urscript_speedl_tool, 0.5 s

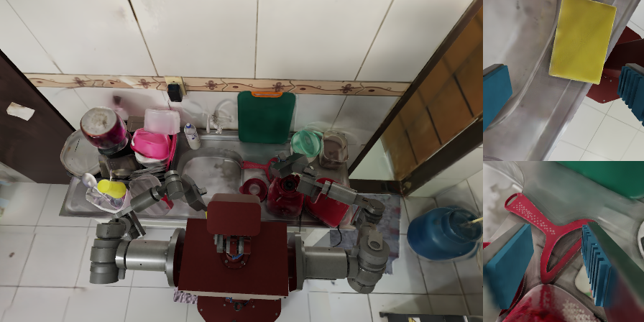R 163 1212 631, -32 77 55, 86 0 51, 34. L -187 1257 446, 27 96 0, 44 -13 -89, 74. Camera 1508, -1 89 46, 100 1 0

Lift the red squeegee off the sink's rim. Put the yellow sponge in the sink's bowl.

speedl(in_tool([-0.106, -0.046, 0.133, -0.32, -0.61, 0.15]), a=5) # right
rq_move(140) # right
speedl(in_tool([0.017, 0.044, 0.097, 0.03, 0.08, 0.42]), a=5) # left
rq_move(0) # left
